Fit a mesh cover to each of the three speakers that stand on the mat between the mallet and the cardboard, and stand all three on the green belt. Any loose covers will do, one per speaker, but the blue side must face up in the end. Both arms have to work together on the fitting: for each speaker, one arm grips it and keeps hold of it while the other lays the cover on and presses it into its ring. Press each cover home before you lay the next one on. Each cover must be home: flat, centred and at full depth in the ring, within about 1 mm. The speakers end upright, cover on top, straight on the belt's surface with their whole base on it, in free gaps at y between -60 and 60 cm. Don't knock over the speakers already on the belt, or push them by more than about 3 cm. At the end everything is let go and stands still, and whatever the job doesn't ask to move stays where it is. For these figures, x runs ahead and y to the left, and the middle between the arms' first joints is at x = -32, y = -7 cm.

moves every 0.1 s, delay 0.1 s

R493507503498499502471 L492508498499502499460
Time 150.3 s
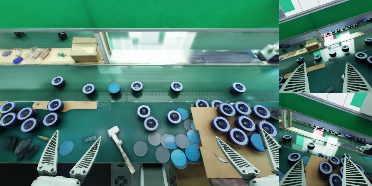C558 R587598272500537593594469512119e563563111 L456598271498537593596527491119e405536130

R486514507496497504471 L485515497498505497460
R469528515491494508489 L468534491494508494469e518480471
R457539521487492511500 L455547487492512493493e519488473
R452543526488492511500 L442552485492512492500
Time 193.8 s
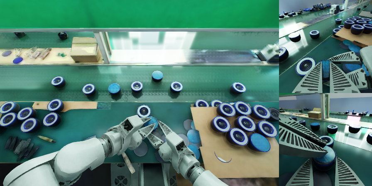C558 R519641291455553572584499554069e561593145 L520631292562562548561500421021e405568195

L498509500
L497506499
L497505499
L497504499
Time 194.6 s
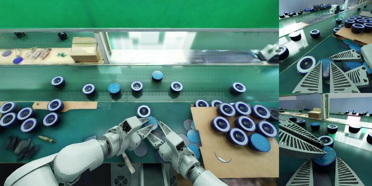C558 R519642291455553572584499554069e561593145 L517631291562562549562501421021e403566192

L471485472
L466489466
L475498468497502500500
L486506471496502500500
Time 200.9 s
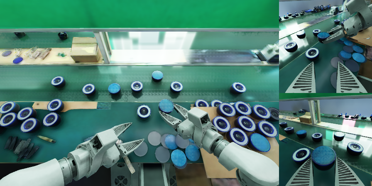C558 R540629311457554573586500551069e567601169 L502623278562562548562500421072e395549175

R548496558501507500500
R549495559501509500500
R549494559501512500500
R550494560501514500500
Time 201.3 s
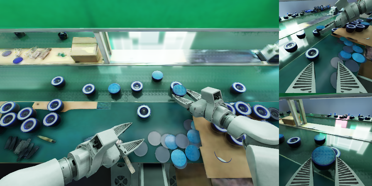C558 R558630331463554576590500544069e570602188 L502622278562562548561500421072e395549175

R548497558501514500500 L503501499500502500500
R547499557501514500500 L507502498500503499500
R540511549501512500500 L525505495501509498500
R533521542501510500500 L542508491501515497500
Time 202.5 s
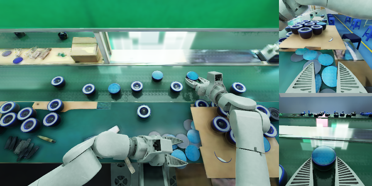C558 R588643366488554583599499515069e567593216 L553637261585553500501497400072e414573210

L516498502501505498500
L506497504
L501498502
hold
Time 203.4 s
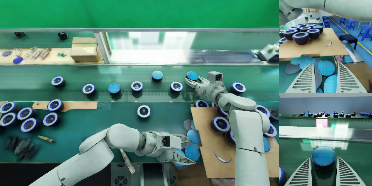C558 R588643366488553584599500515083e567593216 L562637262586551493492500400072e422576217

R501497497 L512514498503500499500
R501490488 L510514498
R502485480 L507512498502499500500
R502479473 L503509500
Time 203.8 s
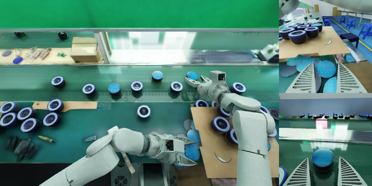C558 R589638364488552584599500514089e567594214 L565642262586551495492504400072e424578217

R503474468 L501506499
R504480474 L500504500
R504487481 L500503499
R501495489 L500502500
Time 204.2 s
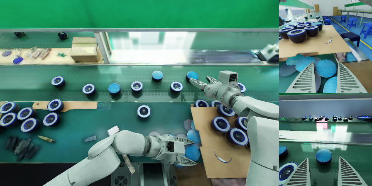C558 R590628354488552584599500514089e568596208 L566643261586551496493505400072e424579216

R501501495 L500502500
R500504497 L499502500
R500504497 L499502500
R500503497 L499502500
R500503498 L499502500
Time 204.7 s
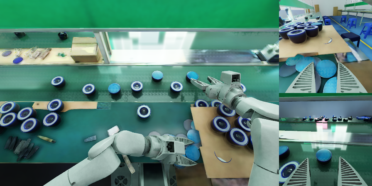C558 R590627353488552584599500514089e568597206 L566643261586550496493505400072e425579216

R500502499 L499502500
L499502500
L499502500
L499502500500500500495
L499502500500500500495
L499502500499500500493
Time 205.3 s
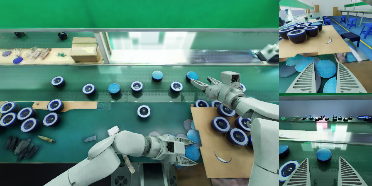C558 R590627353488553584599500515089e568597206 L566643261586550496492505400068e425579216

L499502501499500501493
L499502501500500501493
L499502502500499501493
L498502502500499501493
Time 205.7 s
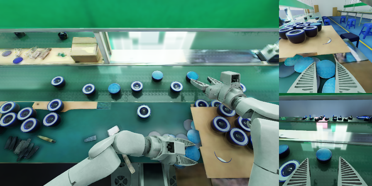C558 R590628353488553584599500515089e568597206 L566643261586550495492504400060e425579216

L498502502500499500493
L498502502500500500495
L498502502500500501507
L497500502
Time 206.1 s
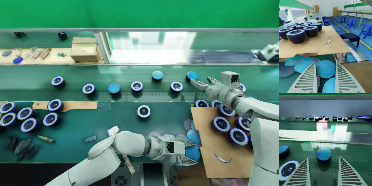C558 R590628353488553584599500515089e568597206 L566643261587550495492505400059e425579216

L496499502
L491489503500498501500
L486480505
R495500495500498500500 L475471508499493501500
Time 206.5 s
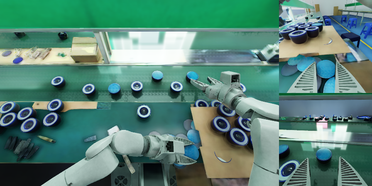C558 R590628353488553584599500515089e568597206 L564640262586551497494505400059e422578215

R489500491 L465466513498488502500
R473500479500494500500 L452475515497486503500
R459501468500491500500 L444484518497484504500
R452503460500489500500 L438495521497483505500
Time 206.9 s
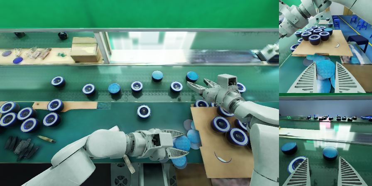C558 R581627347482553583598500521089e568599200 L549627270585552512512504401059e411570207

R449504457500489500500 L436501520496483504500
R447504455500489500500 L435503521496483504500
R447504455500489500500 L436504519496484504500e482476468
R448503456500491500500 L437504519496484504500e487479469
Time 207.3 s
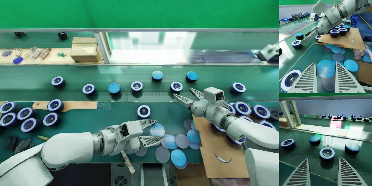C558 R559629329468553579593500537089e566601184 L522623283576556531537502407059e400559195

R448502457500492500500 L438505518495483503500
R449501458500494500500 L446505516496485503500
R449501458501495500500 L454507512496487503500
R451501460501495500500 L472505506497492501500
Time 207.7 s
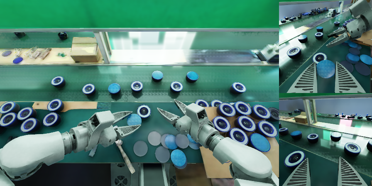C558 R539630314460554574588500547089e564601170 L500622292566560545555502417059e396552185

R454501462500495501500 L486504501498497501500
R467499473 L495501499
R480498484501499500500
R492497494
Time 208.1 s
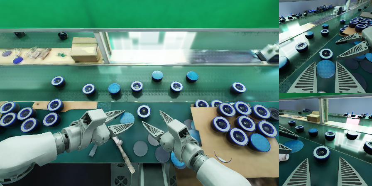C558 R519631297455554571584500554089e561597155 L492623294562562548561501421059e396550182

R499497500
R501496503
R501496503
R501496503
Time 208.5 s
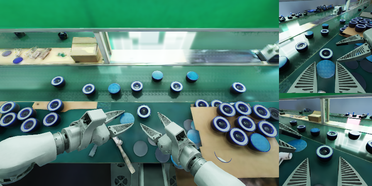C558 R517631296455554571584500554089e560596153 L492623294562562548561501421059e396550182

R501496503
R501497502
R500498501
hold
hold
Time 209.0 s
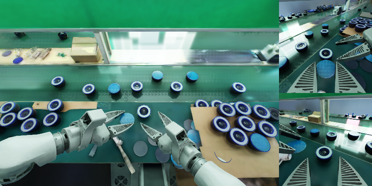C558 R518631296455553572584499554089e560596153 L492623294562562548561501421059e396550182

hold
R498503504500499500500
R496507508500497500500
R491515515500494501500
R488521520500493500500
R489521520500494499500
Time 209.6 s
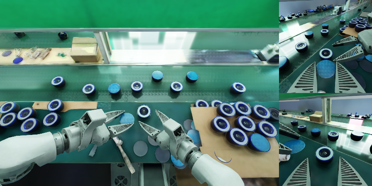C558 R515635300451553569582500558089e561598158 L492623293562562548561501421059e396550182

R490517518500495500500
R494511511
R497507506
R499504503
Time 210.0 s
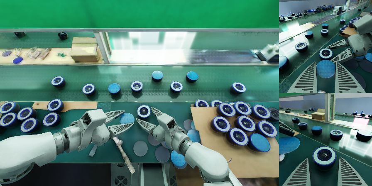C558 R511641306447553567578500562089e562599165 L492623293562562548561500421059e396550182

R501501502
hold
hold
hold
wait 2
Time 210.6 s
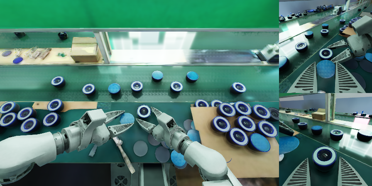C558 R511641307447553567578500562089e562600166 L492623293562562548561500421059e396550183

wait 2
R500501499500500500495 L506500505500499500500
R500501499500500500495 L511500509500498500500
R500501500500500500493 L522496520501496499500
R500501500500500500493 L532496528501494499500
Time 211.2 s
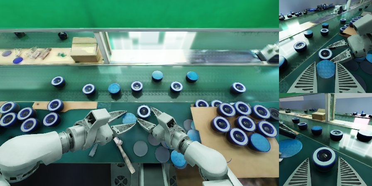C558 R511641307447553567578500562083e562600166 L496625295561563548563499422059e397553186

R500500500500500500493 L535493533502494500500
R500500500500500500493 L534492534503495500500
R500500500500500500493 L525499527503497499500
R500500500500500500493 L515506520502497499500
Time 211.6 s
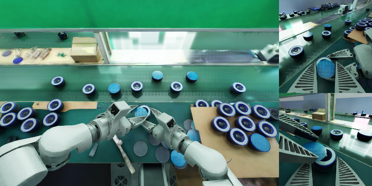C558 R511641307447553566578500562072e562600166 L509627304557563552568499426058e404565197

R500500500500500500493 L507510512
R500500500500500500493 L503509508
R500500500500500500495 L500505506
R500500500500500500507 L501503503
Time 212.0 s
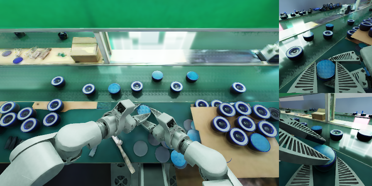C558 R511641307447553567578500562069e562600166 L511631308556563554569499428058e407569200

L501501502
hold
hold
hold
L501500501501500500514
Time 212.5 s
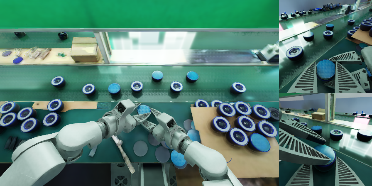C558 R511641307447553567578500562070e562600166 L511631308556562554569500428058e407569201

L500500500500500500510
L500497499500500500505
L499494498
L499493498
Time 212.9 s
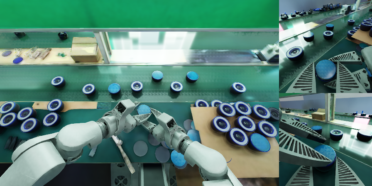C558 R511641307447553567578500562070e562600166 L512631308557562554569500428068e407569200

L498495498
L498497498
L499499499
L499501499
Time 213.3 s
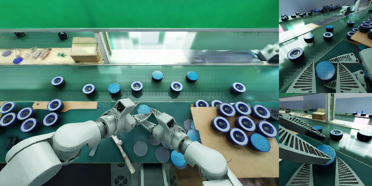C558 R511641307447553567578500562070e562600166 L511628308557562554569500428068e407569200

hold
hold
L499501499500500500460
L499501499500500500460
L500502500500500500474
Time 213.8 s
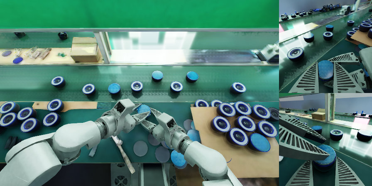C558 R511641307447553567578500562070e562600166 L511629307556562554569500428035e407569200

L501504501
L500509501
L499511502
L499511499
